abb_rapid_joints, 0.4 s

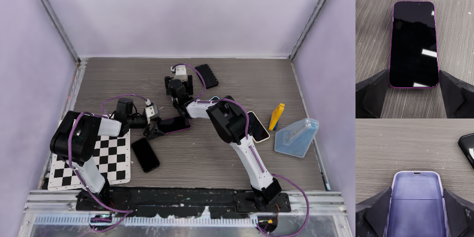R joints 39 140 93 29 36 10, 544 16 43, 96 3 -27, 4 -100 2, 75. L joints -15 101 38 21 52 36, 317 96 35, 23 -88 -41, -97 -26 0, 72. Camera -175 -8 956, 50 3 -87, 1 -100 -2
T_ROB_R: MoveAbsJ [39.1,140.3,92.7,28.5,35.6,9.8], vmax, fine, tool0;
T_ROB_R: g_MoveTo 75.0;
T_ROB_L: MoveAbsJ [-14.6,101.4,37.8,21.4,52.3,36.0], vmax, fine, tool0;
T_ROB_L: g_MoveTo 71.5;

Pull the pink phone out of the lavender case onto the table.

T_ROB_R: MoveAbsJ [38.5,144.1,94.0,30.4,37.0,11.4], vmax, fine, tool0;
T_ROB_R: g_MoveTo 34.5;
T_ROB_L: MoveAbsJ [-15.1,103.3,36.0,25.9,51.5,34.9], vmax, fine, tool0;
T_ROB_L: g_MoveTo 55.2;
